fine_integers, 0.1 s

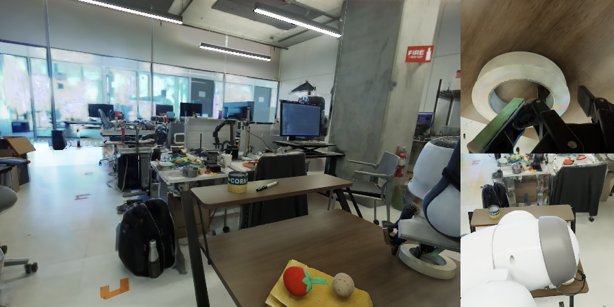R 574 -134 20, 24 -28 -93, 77 64 0, 46. Camera 277 547 371, 89 -42 -17, -42 -91 5
57432,-13395,1994,11804,25227,-2224,4627

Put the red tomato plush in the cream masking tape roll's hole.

57489,-13478,2468,11768,25264,-2264,4632
